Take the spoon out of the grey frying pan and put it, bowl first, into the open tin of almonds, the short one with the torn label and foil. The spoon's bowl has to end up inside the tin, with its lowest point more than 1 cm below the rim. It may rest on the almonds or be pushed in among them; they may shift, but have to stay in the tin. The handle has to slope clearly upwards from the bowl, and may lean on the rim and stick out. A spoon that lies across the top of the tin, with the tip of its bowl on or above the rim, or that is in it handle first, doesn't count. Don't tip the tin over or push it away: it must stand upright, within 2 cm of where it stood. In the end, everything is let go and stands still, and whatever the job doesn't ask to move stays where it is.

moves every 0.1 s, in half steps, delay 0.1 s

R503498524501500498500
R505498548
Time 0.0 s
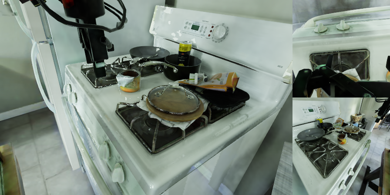C532 R477541340505600502453500588089e380456266

R509496576503498495500
R511494599505498495500
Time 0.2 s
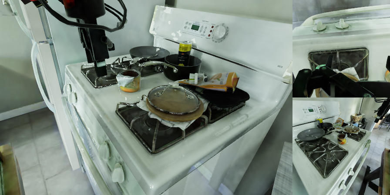C532 R477541344506600503452501588089e382455267

R512492603505500495500
R514492604505500495500
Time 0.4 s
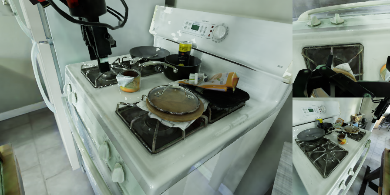C532 R478541349508600504451501587089e383454268

R515492606505500496500
R515492606505500496500
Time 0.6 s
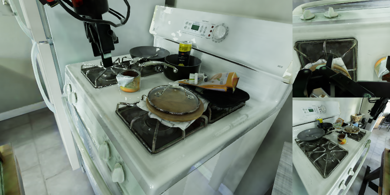C532 R479541358510599505450501587089e387453272

R515492608505500496500
R516492610505500496500
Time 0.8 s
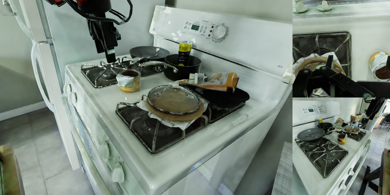C532 R479541363511599506450501586089e389452274

R516492610505500496500
R516490610505500495500
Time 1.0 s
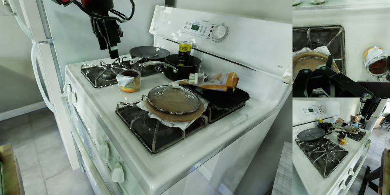C532 R480540370513599507449500586089e393451278

R518490609505500495500
R519490607504500493500
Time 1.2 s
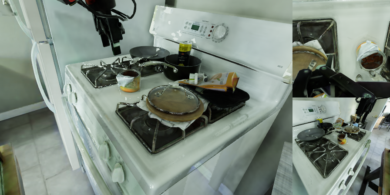C532 R480540379514599510449499586089e397450282

R521492606502500493500
R521492608502500493500
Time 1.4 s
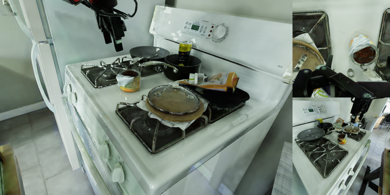C532 R481540385515598511448499585089e399450285

R521492606504500493500
R521492608504500493500
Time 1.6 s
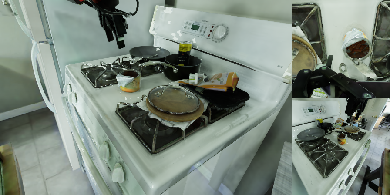C532 R482539394517598512448499585089e404450289

R522492602504500493500
R520492594502500493500
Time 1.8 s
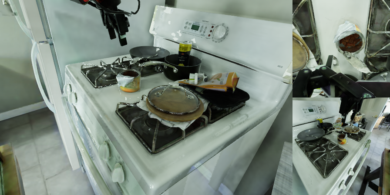C532 R482539401518597513447498585089e407451293

R518492580502500493500
R517492568
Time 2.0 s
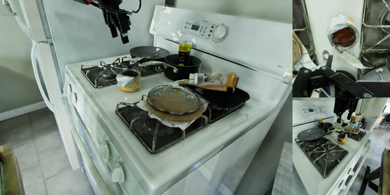C532 R483539405519597514447499585089e410451295

R516492558
R513490548501500496500
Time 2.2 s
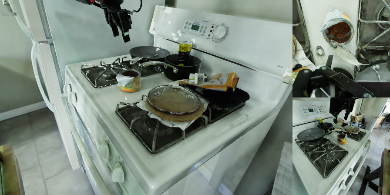C532 R484539410520597514446499584089e413452298

R513490540
R510492535
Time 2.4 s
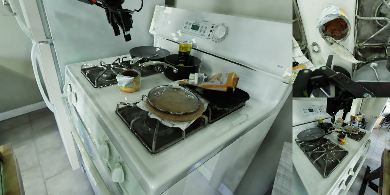C532 R484539412520597515446498584089e414452300

R508492531501502496500
R508492529
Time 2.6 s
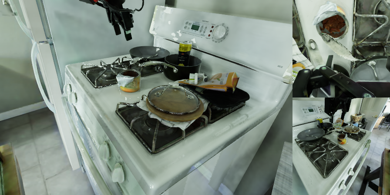C532 R485539415521597515446498584089e415453301

R508492529
R507492525
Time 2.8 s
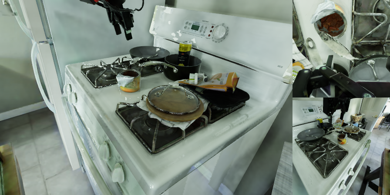C532 R485539416521596515446499584089e416453302

R508492521
R506494515
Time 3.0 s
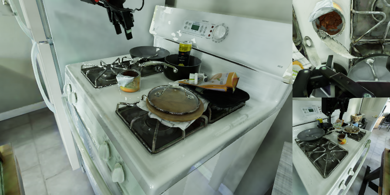C532 R485539417521596516446498584089e416453302

R505492511
R505492509
